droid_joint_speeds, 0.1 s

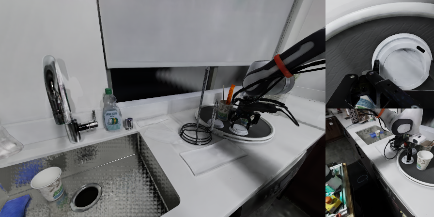R joints -11 28 1 -111 0 139 24, 612 -110 38, -1 1 -100, 57 82 0, 74. Camera 230 516 406, 84 -36 -42, -37 -93 5

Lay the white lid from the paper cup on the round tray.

[0.00, 0.00, 0.01, 0.00, 0.00, -0.01, 0.01, 0.28]
